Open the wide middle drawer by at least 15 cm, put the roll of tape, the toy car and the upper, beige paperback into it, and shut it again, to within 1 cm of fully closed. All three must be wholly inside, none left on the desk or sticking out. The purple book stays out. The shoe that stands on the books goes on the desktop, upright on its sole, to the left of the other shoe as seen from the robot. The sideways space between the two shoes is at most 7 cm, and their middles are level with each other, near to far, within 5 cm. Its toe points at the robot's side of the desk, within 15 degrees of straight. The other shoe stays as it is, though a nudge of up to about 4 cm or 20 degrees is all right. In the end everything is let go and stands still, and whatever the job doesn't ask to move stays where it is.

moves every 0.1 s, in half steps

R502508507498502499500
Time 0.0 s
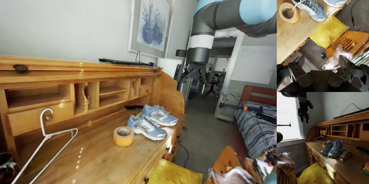C513 R552520356501600500598499519085

R510534528488506498500
R525570559476514496500
R543610586463522496500
R565640597454528498500
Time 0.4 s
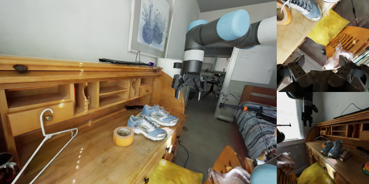C513 R556530365502599488599499512085

R586662596446534503500
R607676584440538510500
R622682565439544518500
R625678541441546525500
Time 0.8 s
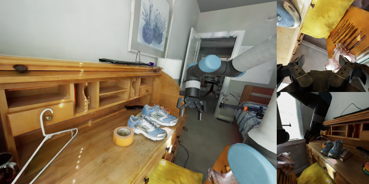C513 R577565383487586451599506484085

R620666514446548531500
R606648493451546534500
R587626478459544535500
R566600473469540532500
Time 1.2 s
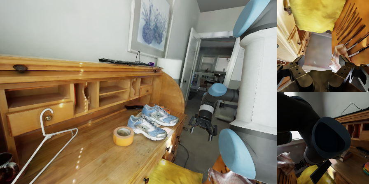C513 R594588384459566438589515457085

R545572473477532524500
R525544481486520517500
R508518488493508508500
R500504494
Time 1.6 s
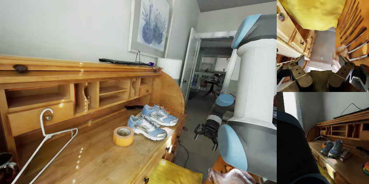C513 R600598381442554439579520443085

R497500495
R499500496
R499500496
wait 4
R487510506497506503500
R455534527489520513500
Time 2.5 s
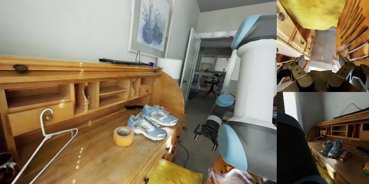C513 R599599381440552439578520440085

R415566554477538524500
R387592575467552529500
R382604577461558529500
R400598568465552524500
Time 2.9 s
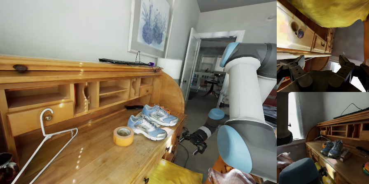C513 R580615393416529454551517416085

R433570545474536517500
R470534522487516506500
R492508506
hold
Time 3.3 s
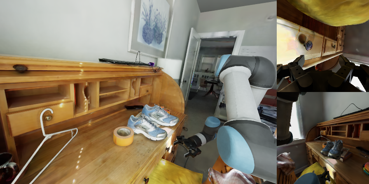C513 R574622397410520462541512409085

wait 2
R489502503
R476506503
R468508502
R466508501
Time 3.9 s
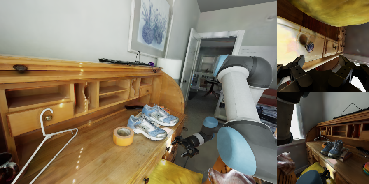C513 R570622397410521462541512409085

R466508500
R479506499
R485506495
R488506492
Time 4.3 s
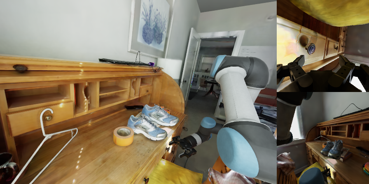C513 R566623397410521462541512410085

R485506489
R487506487
R489504488
R492504491
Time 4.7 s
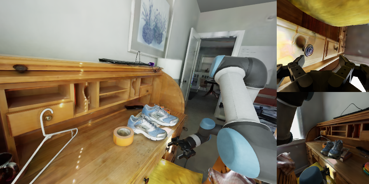C513 R564624395410521462541512410085

R498502493
R502502492
R513502485
R521500482
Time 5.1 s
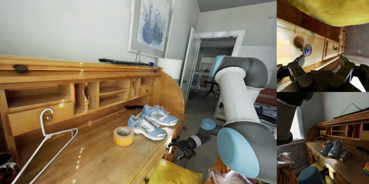C513 R565624393410521462541512409085

R528500480
R528500480
R528500480
R528500480
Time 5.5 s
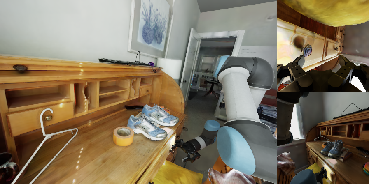C513 R570624390410521462541512409085

R528500480
R528500478
R525500481
R525500481
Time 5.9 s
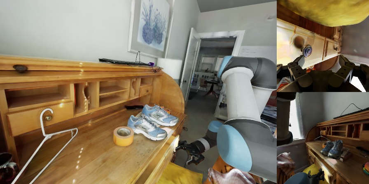C513 R574624387410521462541512409085

R525500481
R523500482
R516500489
R509500492
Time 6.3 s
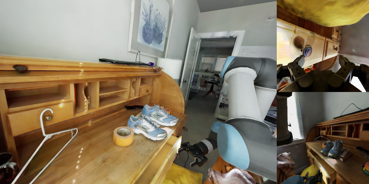C513 R578624384410521462541512409085

R505488497503498499500
R500476500503498497500
R499476502
R498480493513492487500
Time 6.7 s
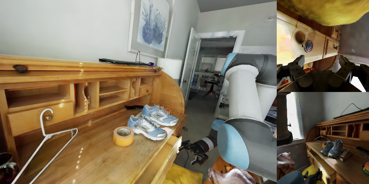C513 R578621384411523462542513410085

R501482485523486476500
R499478479530482468500
R500478481528482467500
R500480481528482467500
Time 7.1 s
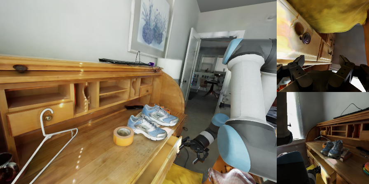C513 R578618381421546459554518418085

R500480481528482467500
R500480481530484468500
R500478481529482470500
R500480481528482467500
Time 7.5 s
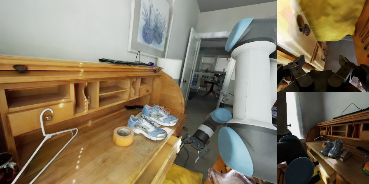C513 R578614377437568461566520428085

R500480481528482467500
R500480481528484467500
R502478482529482470500
R502478482530482468500
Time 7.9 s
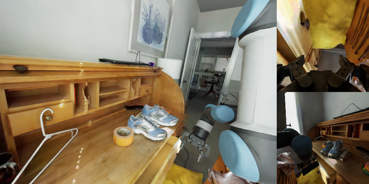C513 R578611374457585469578517439085

R502478482530482468500
R499480483528484467500
R499480483527484469500
R501482485524486472500
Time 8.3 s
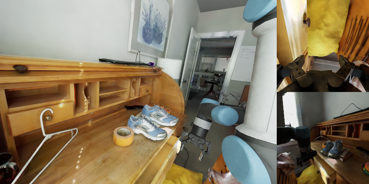C513 R578607371478596481586510450085

R502484488520488477500
R500492494511494487500
R499496497506496496500
hold
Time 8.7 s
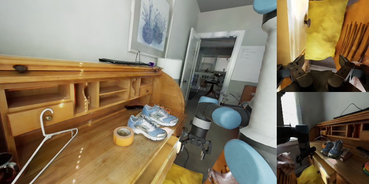C513 R578606369486598487589506454085

hold
hold
hold
R494500500502496501500
R477500499506480500500
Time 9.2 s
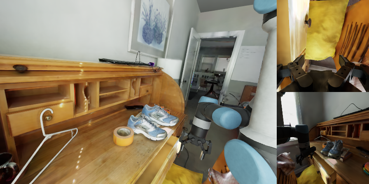C513 R578605370486598488590507457085

R451502496513458500500
R423502492520436498500
R400500484525420500500
R380498473530410499500
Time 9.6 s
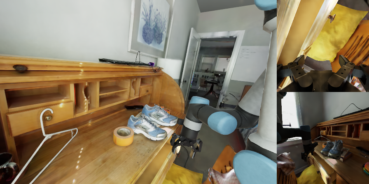C513 R563605367490599496599510497085

R370496460531404502500
R365496443531402502500
R369494430530404504500
R378492422528412503500
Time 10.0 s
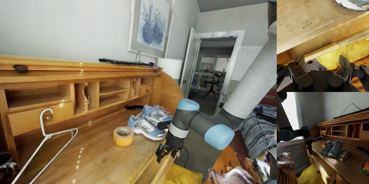C513 R540605357487599509583506556085

R398492425524426504500
R422494436518442504500
R453496457512464502500
R477498482506484502500
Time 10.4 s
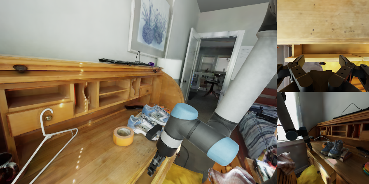C513 R527603346481597514560500580085

R493500496
hold
hold
hold
R497512503
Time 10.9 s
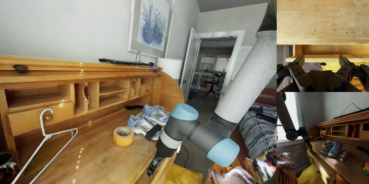C513 R526604346480597514559500580085

R494524504
R492532506
R492532506
R492532506
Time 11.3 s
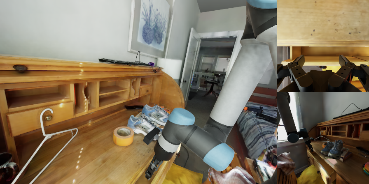C513 R525609347480597514559500580085

R492532506
R494520504
R497520503
R497524503
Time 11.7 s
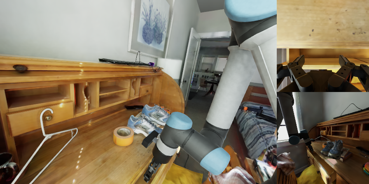C513 R524613347480597514559500580085

R497534503
R497530503
R508518494
R516508489
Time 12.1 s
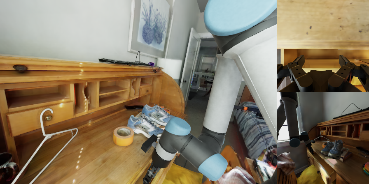C513 R525618347480597514559500580085

R525502481497500495500
R527502482492500491500
R530500478492500487500
R530500478491500489500
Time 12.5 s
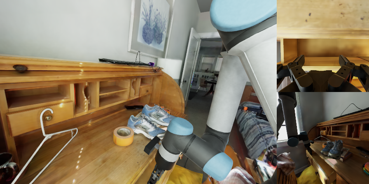C513 R529618344485598511559500581085

R521500486494500492500
R521500486494500492500
R522500484492500491500
R528500478491500489500
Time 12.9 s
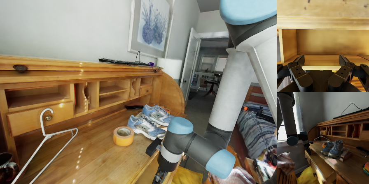C513 R533618341491599507559500581085

R528500478491500489500
R530500478494500487500
R520500485496500492500
R520500485494500492500
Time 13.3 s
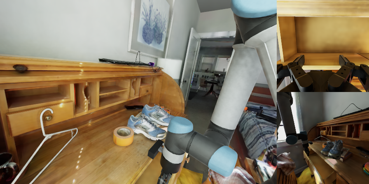C513 R537618338497600503559500581085

R523500482492500491500
R530500478491500489500
R530500478493500489500
R530500480493500489500
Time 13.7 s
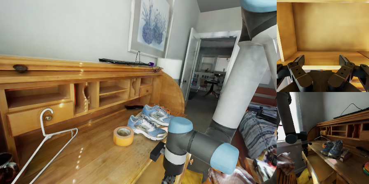C513 R541618335502600498559500581085

R521498486494500492500
R520498485494500494500
R522498484494500492500
R530500480493500489500
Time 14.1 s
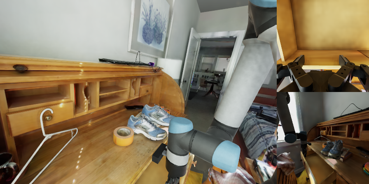C513 R546618332508599494559500581085

R530500478491500489500
R530500478491500489500
R520500485494500492500
R516500489
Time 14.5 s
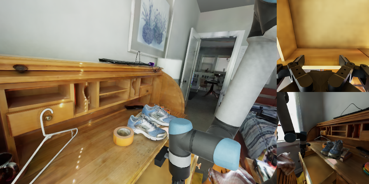C513 R550618329514599490559500581085

R514500490
R508488494500502500500
R500476500
R494468506500504500500
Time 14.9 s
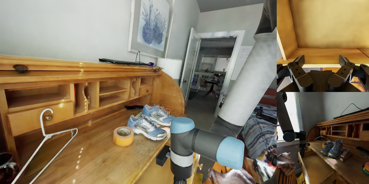C513 R551616328514598490560500580085

R494472504500504500500
R489472507501510503486
R487472508503514503486
R486468512503518503488
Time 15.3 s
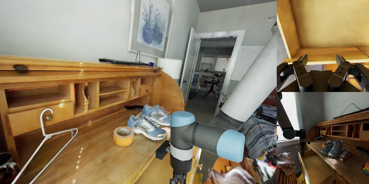C513 R549611329512599490565500576071

R486470512504518501500
R486470512503516503500
R489478507501512503500
R489478507501512503489
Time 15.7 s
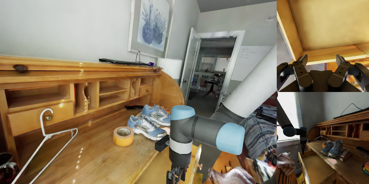C513 R547606330510599490571500570070

R489476509501514503489
R486470512503516503490
R486468512503516503500
R484468511503516503500
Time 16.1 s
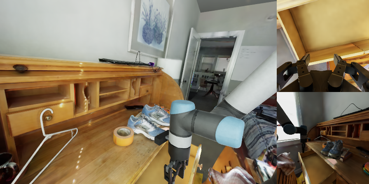C513 R546602332508599491577500564060

R489478509502512501500
R489478507501512503489
R489476509501514503489
R484470511503518503491
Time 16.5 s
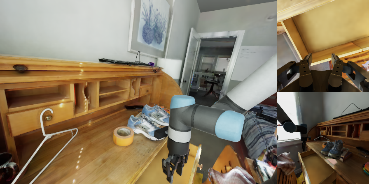C513 R543597333506599491583500556049

R484470511504518501500
R486472510504514501500
R492482506501508503500
R497492503
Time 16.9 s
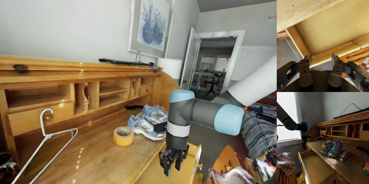C513 R541593335505600492587500550049

hold
hold
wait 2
R491498514503504499500
R465492548509514499500
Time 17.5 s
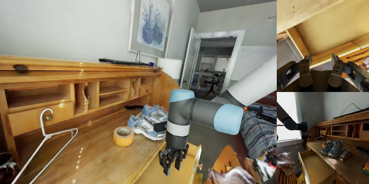C513 R540593336504600493588499548049

R431484595517528499500
R398480637525542500500
R377480662531552502500
R364484670534556505500
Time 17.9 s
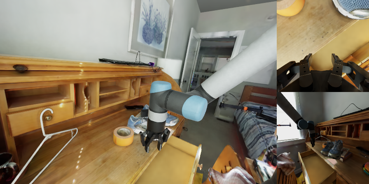C513 R525590357504600505596494527049

R366488664533556509500
R377494643529550509500
R402500611522542509500
R435502569515526507500
